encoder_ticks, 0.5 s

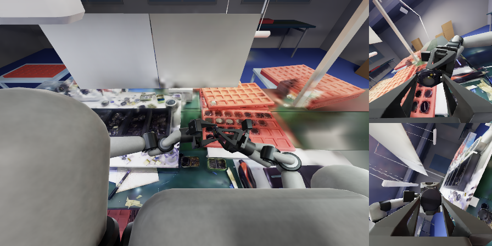R joints 33 19 20 -135 86 69 -33, 387 -72 244, 40 88 25, 39 8 -92, 45. L joints -39 51 -76 -106 15 -37 -10, 387 -56 248, 14 -99 -2, -90 -12 -41, 55. Torso joints 639. Base. Camera 65 60 635, 69 0 -72, 0 -100 0
2422,2267,2273,508,3032,2835,1674,45,1607,2628,1189,846,2221,1627,1930,55,639,0,0,2048

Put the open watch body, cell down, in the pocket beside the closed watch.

2407,2306,2324,529,3056,2843,1668,35,1607,2699,1183,837,2234,1570,1913,56,639,0,0,2048
